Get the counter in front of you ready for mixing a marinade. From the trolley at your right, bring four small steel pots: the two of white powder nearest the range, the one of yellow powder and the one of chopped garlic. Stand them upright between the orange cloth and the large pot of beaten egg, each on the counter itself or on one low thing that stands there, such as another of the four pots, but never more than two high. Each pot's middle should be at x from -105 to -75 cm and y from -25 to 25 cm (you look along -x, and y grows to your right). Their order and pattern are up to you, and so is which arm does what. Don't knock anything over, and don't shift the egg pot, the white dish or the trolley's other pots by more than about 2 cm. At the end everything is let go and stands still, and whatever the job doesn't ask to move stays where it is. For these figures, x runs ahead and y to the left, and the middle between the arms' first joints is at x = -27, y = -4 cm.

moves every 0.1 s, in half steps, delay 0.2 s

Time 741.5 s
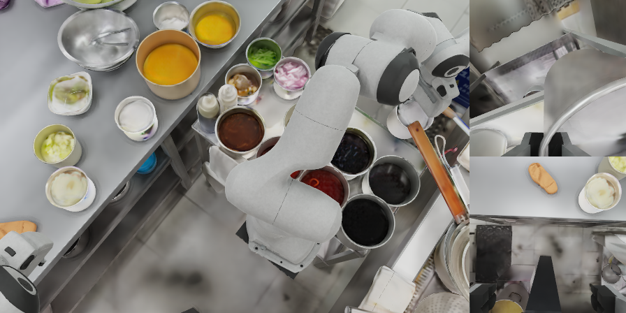C573 R388745255501600501560499580078e479659184 L628819393458587474545495411003e564704359

L440426544492506499498
L445410534493506501498
L451400525493504501498
L456392515493504501498
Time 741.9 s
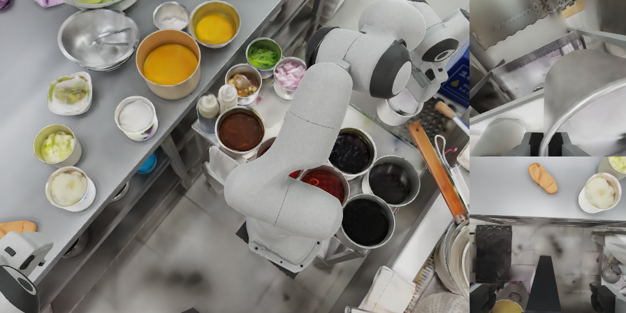C573 R388745255501600501560499580078e479659184 L619812403458587475544495411003e559699360

L458390508492504499498
L464400501490504498498
L469414497489504499498
L480440491489504499498
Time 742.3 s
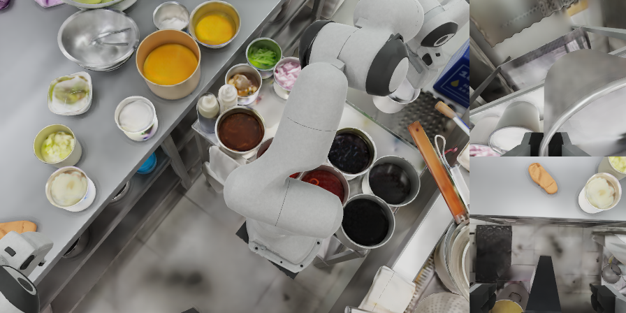C573 R388745255501600501560499580078e479659184 L614799408458587475545496411003e555693358

L487460487489504499498
L493474485490504498498
L495480484490504498498
L496480485490504498498
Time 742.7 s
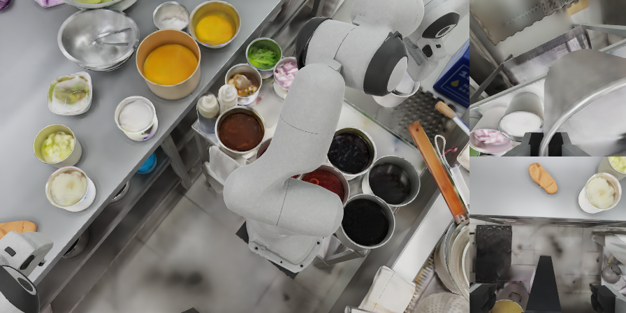C573 R388745255501600501560499580078e479659184 L612796408457587475544496410003e553690357

L497478487490504498498
L495478491493504498498
L496482495
L497490497
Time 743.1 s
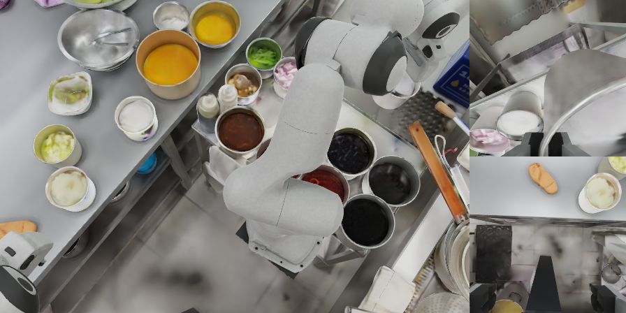C573 R388745255501600501560499580078e479659184 L612794406458586473543493410003e553689357

hold
hold
L502506499
L501504502
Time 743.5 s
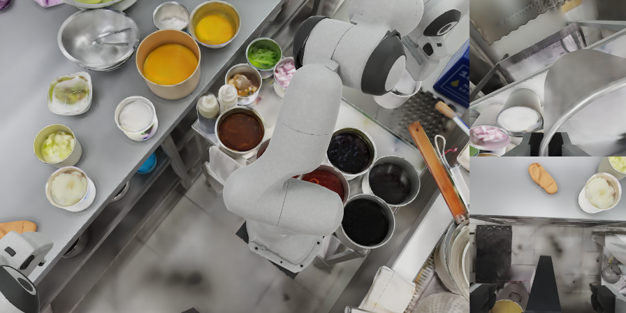C573 R388745255501600501560499580078e479659184 L612793406458586473542492410003e552688356

L503504503
L503502503
L503502503
L489500499500494500498
L473496496500488500498
L447490489500478500498
L424484482501470502498
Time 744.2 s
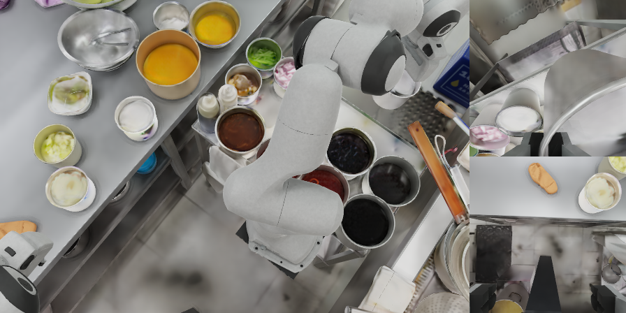C573 R388745255501600501560499580078e479659184 L611793406458586471543491410003e551687356

L410478478503464500498
L402476474506462501498
L402474471507462499498
L404474467507462499498
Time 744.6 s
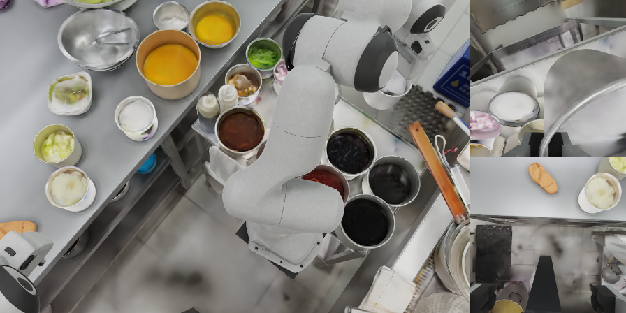C573 R388745255501600501560499580078e479659184 L600791404462585463556489418003e545682354

L404474464508462501498
L407476465507462502498
L407476465507462502498
L407476468507462502498
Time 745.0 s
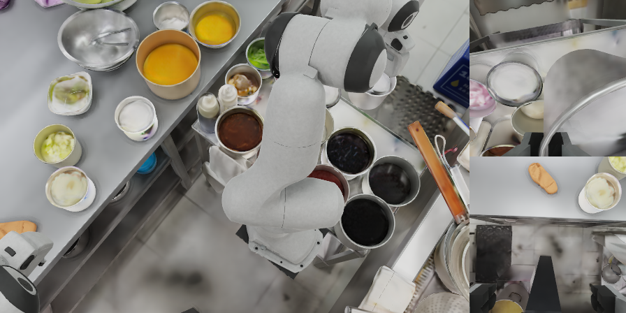C573 R388745255501600501560499580078e479659184 L585788401470585457570489429003e537674349

L408476469508462501498
L406476470510462502498
L405476472510462502498
L406476473508462504498
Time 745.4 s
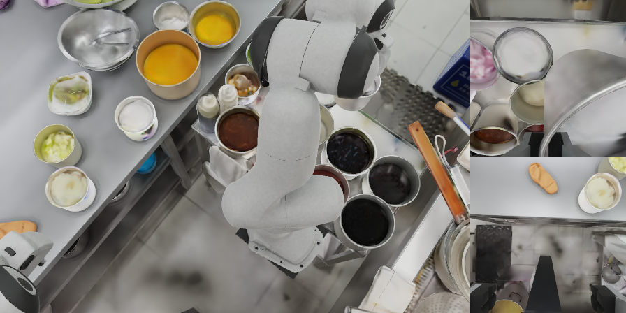C573 R388745255501600501560499580078e479659184 L572785397478585452581489443003e531668342

L408474472507460502498
L409474473507460502498
L410476475510462502498
L409476476510462502498
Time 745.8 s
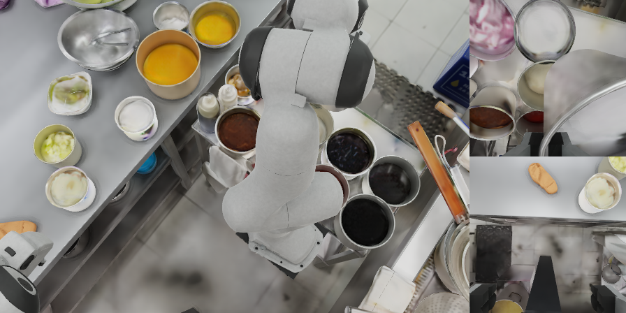C573 R388745255501600501560499580078e479659184 L557782393487584448591489459003e527662334

L409476476508464504498
L410474475507464502498
L410476475507464502498
L410476475508464501498
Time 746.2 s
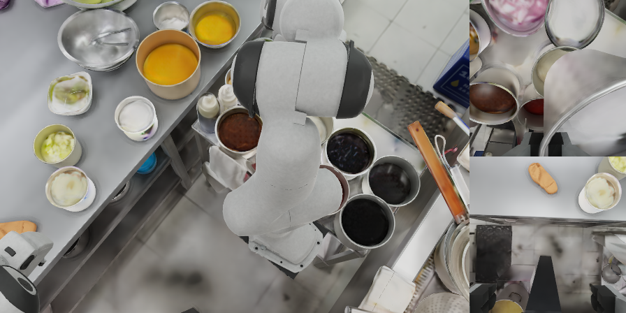C573 R388745255501600501560499580078e479659184 L541779389496585447597491479003e524658326

L411476477508464501498
L411478477507464499498
L410478475507466499498
L410478475506466501498
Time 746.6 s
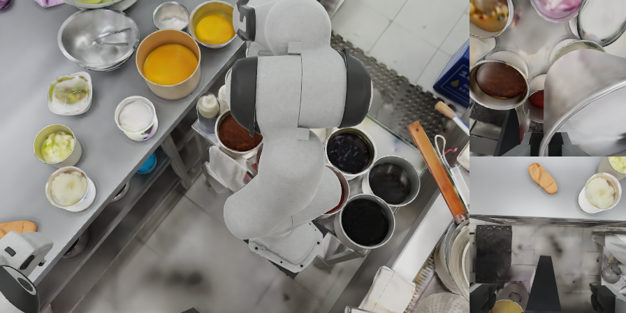C573 R388745255501600501560499580078e479659184 L529776385505585447600492496003e523656320

L410480475506466501498
L412480474506466501498
L413478472506466501498
L412480471506466501498
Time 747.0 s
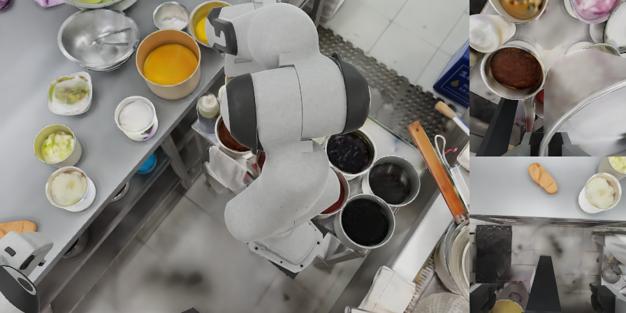C573 R388745255501600501560499580078e479659184 L515774382514585450599492514003e521654315

L412480471503464500498
L414480470503464500498
L412480468503464500498
L414480467503464500498
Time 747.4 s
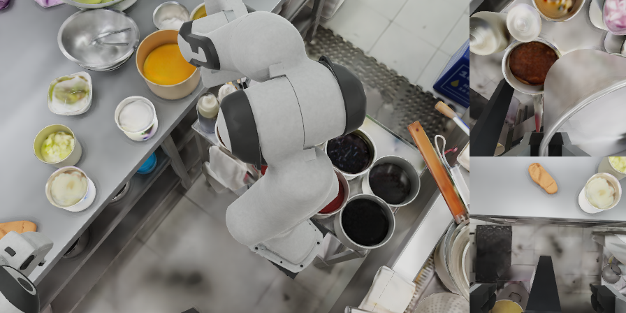C573 R388745255501600501560499580078e479659184 L502773377522586454595492531003e519653311

L414480467501464502498
L415482466500464500498
L415482466500462500498
L415484468500462500498
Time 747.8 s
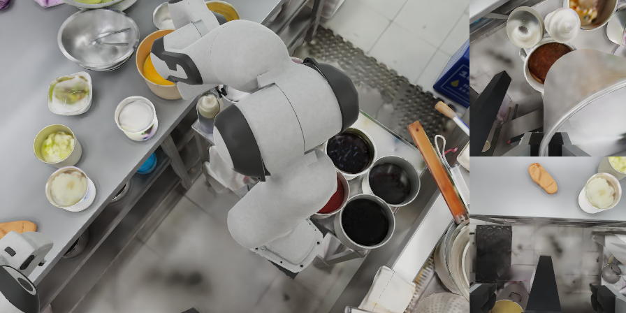C573 R388745255501600501560499580078e479659184 L486771371531586460586492550003e517653309

L414482470501462502498
L412482474500462503498
L412482474498462501498
L410484475498460501498
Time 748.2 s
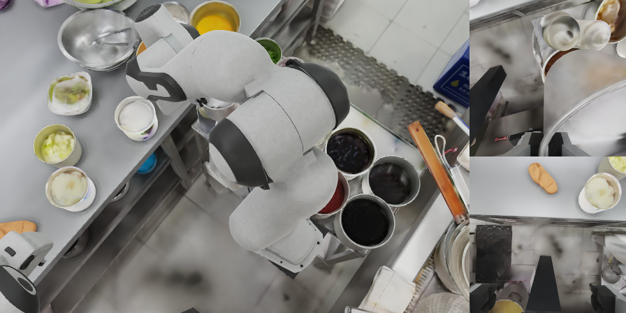C573 R388745255501600501560499580078e479659184 L473770365538586467576491564003e514653307

L409488473497460500498
L407492475497460500498
L405496474497460500498
L405498474494460499498
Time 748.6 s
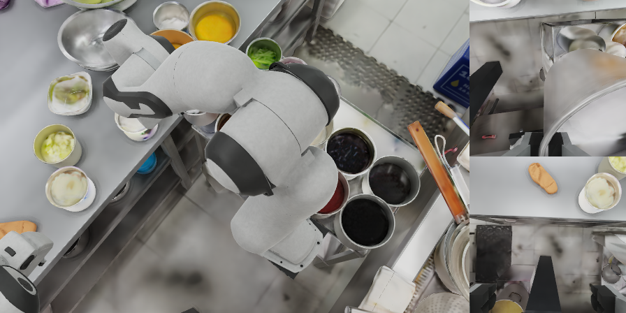C573 R388745255501600501560499580078e479659184 L463768359543587474565490575003e512653306

L403498473494460499498
L402498474494460499498
L400500473496460498498
L399500471496460498498
